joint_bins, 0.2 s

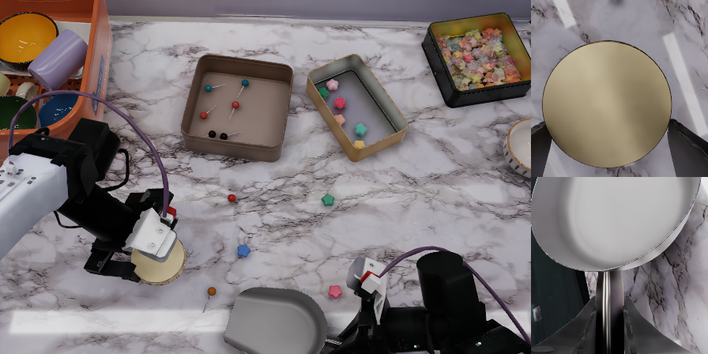R joints 24 57 11 -2 -55 -13, 111 -108 52, 2 90 -43, 87 -23 -44, 15. L joints -11 93 61 -66 41 101, 234 180 79, -23 -61 -76, -94 33 1, 82. Camera -5 -1 849, 44 1 -90, 4 -100 1

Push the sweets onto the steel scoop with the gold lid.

139 141 131 134 139 130 0 123 133 124 137 128 128 126
